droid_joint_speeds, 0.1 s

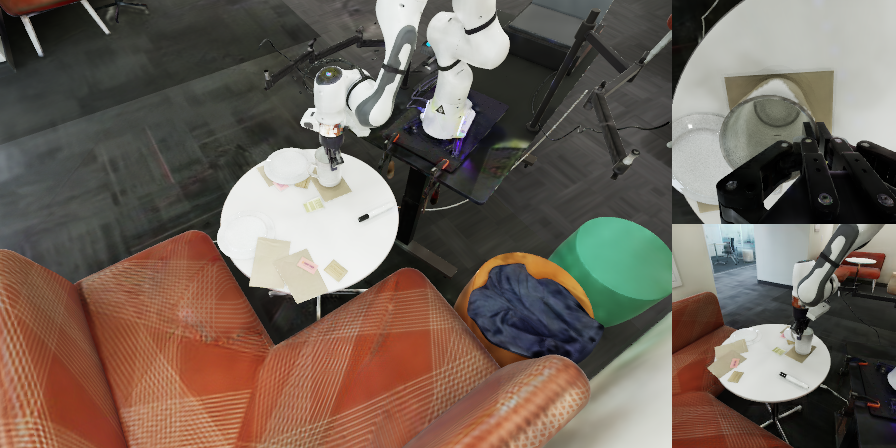R joints -2 13 -17 -142 8 154 0, 439 -162 114, -3 0 -100, 46 89 -1, 6. Camera 1084 396 1027, -43 -36 -83, -64 77 -1

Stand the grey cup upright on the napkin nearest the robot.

[0.01, 0.00, 0.00, -0.01, -0.01, 0.03, 0.02, 0.47]
